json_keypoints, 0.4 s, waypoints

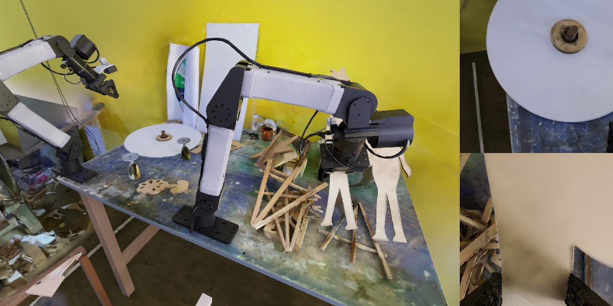R 185 -629 189, 56 0 -83, 25 -96 16, 41. L 241 297 270, 57 -9 -81, -16 -99 0, 92. Camera -400 -589 535, 78 38 -50, 44 -90 0
{"right": {"points": [118.3, -629.5, 288.9, 178.0, -600.0, 184.5, 192.9, -658.2, 194.4]}, "left": {"points": [172.5, 308.0, 368.0, 232.2, 241.3, 270.4, 250.0, 352.3, 270.1]}}

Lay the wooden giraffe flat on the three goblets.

{"right": {"points": [129.2, -521.8, 302.2, 160.7, -498.6, 188.3, 172.8, -514.4, 190.2]}, "left": {"points": [172.4, 308.0, 368.0, 231.9, 241.2, 270.2, 249.7, 352.4, 269.8]}}
